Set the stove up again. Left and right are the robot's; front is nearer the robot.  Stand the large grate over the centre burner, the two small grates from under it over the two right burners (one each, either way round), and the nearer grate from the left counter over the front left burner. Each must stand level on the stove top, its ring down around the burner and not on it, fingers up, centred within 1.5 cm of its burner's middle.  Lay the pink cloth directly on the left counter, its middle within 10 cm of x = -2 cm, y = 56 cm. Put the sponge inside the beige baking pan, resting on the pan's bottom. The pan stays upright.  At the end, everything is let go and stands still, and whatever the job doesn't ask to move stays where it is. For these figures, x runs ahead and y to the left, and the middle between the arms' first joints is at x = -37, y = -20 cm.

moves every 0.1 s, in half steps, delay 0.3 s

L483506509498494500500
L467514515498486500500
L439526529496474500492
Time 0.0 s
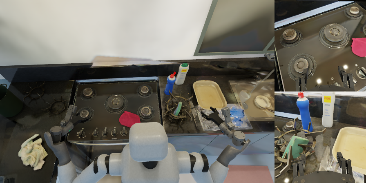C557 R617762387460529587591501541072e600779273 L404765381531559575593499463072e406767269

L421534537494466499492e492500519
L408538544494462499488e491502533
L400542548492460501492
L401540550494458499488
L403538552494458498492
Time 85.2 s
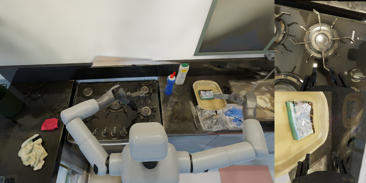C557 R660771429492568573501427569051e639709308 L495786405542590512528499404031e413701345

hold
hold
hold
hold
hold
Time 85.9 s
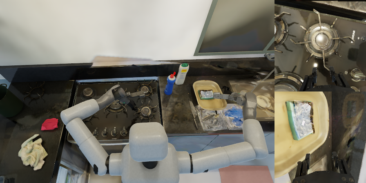C557 R660771429492568573501427569051e639709308 L495785405542590512528500404031e413700345

done
